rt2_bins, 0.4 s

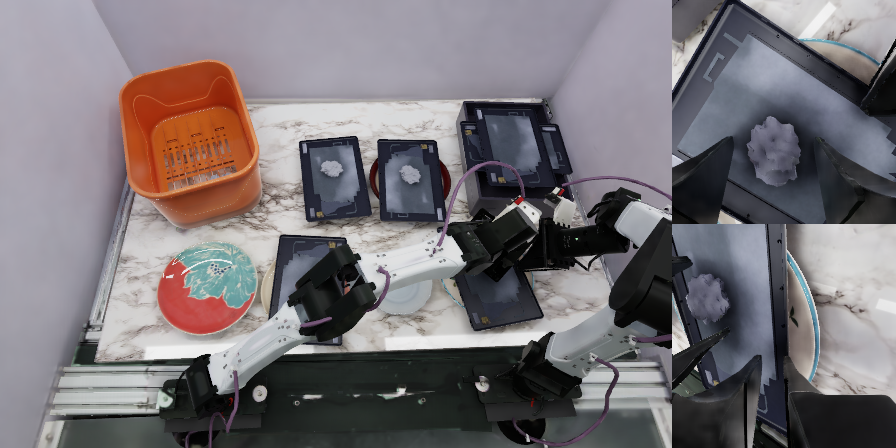R 235 -352 49, 30 53 -79, 10 -84 -53, 18. L 262 -270 51, 47 -53 -71, -75 -66 1, 65. Camera -102 76 851, 49 -2 -87, -4 -100 0

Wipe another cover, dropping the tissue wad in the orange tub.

0 128 128 128 128 129 129 201 128 128 128 128 128 128 65
